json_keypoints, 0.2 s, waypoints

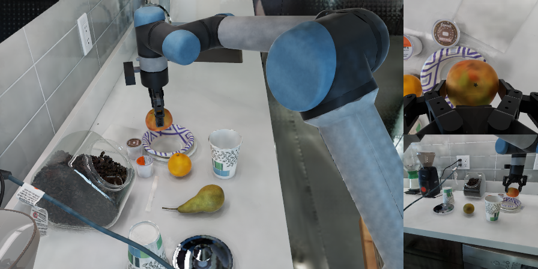R 704 -342 98, -1 0 -100, 46 -89 -1, 73. Camera 357 480 666, 21 -79 -58, -97 -26 0
{"arm": {"points": [704.9, -342.6, 218.2, 682.6, -301.0, 98.4, 725.3, -383.8, 97.9]}}

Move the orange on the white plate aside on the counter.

{"arm": {"points": [730.8, -369.3, 240.5, 717.1, -346.4, 120.6, 742.9, -392.3, 120.4]}}
